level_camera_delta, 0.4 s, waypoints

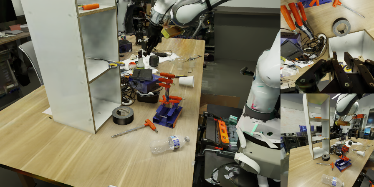R 32 315 956, -29 93 21, -62 -2 -79, 20. Camera 726, 0 50 87, 100 0 0

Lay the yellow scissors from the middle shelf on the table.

R411489547519504521501
